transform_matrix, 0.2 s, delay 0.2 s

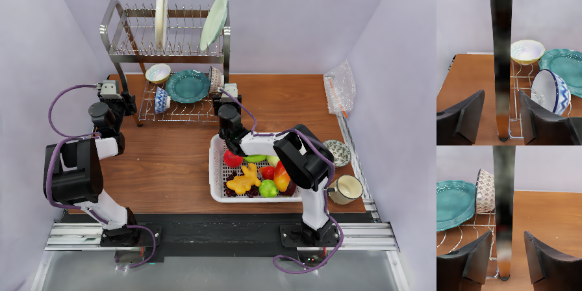R 477 -27 162, 100 -2 -5, -1 -100 6, 46. L 478 363 179, 100 0 -3, 0 -100 3, 47. Camera -115 13 857, 49 0 -87, 0 -100 0
right matrix: 0.055 -0.013 0.998 0.477 0.062 -0.998 -0.017 -0.027 0.997 0.063 -0.054 0.162; gripper: 0.046
left matrix: 0.029 -0.002 1.000 0.478 0.029 -1.000 -0.003 0.363 0.999 0.030 -0.029 0.179; gripper: 0.047

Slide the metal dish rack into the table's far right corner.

right matrix: 0.033 -0.010 0.999 0.496 0.051 -0.999 -0.011 -0.022 0.998 0.051 -0.032 0.173; gripper: 0.047
left matrix: 0.035 0.003 0.999 0.501 0.032 -0.999 0.002 0.363 0.999 0.032 -0.035 0.177; gripper: 0.048
